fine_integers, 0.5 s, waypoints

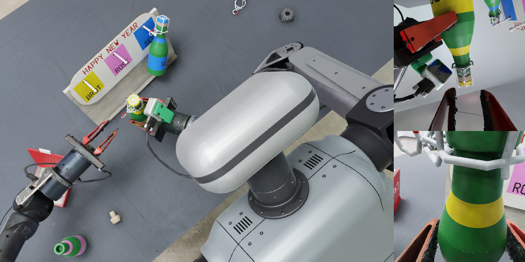R 389 56 165, 86 46 -24, 47 -88 0, 52. L 381 142 232, 15 -99 0, 97 15 21, 22. Camera 90 121 1064, 18 -15 -97, -64 -76 0
38946,5635,16468,-21980,-5499,-17149,5153,38060,14154,23179,12001,11321,-9423,2181

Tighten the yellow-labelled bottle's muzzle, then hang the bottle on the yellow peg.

39143,6064,16251,-21820,-4857,-16687,1038,36586,16059,22770,8464,15446,-12130,2174
